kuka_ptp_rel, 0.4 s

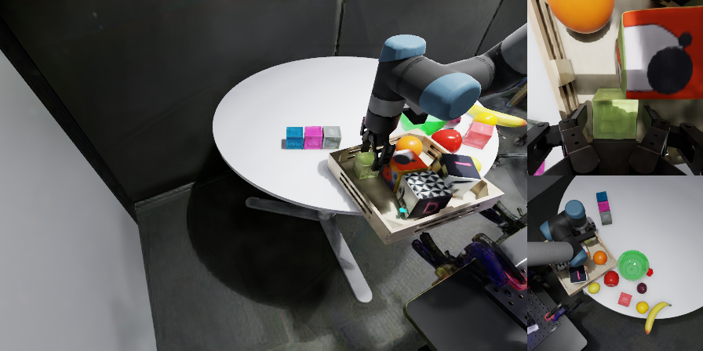R joints -185 -66 123 -147 -90 103, 500 94 59, 0 0 -100, -95 31 0, 68. Camera 126 542 548, 66 -23 -71, -41 -91 -8

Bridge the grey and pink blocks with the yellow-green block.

PTP_REL {A1 0.04, A2 -0.04, A3 -0.05, A4 0.09, A5 0.00, A6 0.03}
GRIP(68.3)
